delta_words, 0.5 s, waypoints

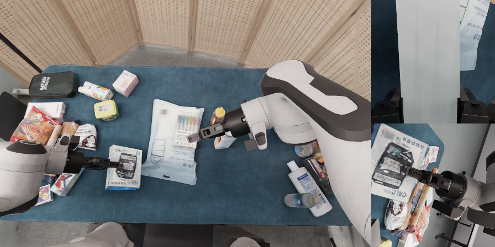R 30 557 169, -89 39 -23, -31 -90 -31, 85. L -260 745 121, 81 58 0, 58 -81 2, 31. Camera 843, 1 93 36, 100 -1 0

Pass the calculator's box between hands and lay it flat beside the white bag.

R left 20 down 60 away 50 tipaway 18 ccw 17 tipright 19 close 1 L left 12 down 26 near 4 tipaway 1 cw 2 tipright 1 open 40
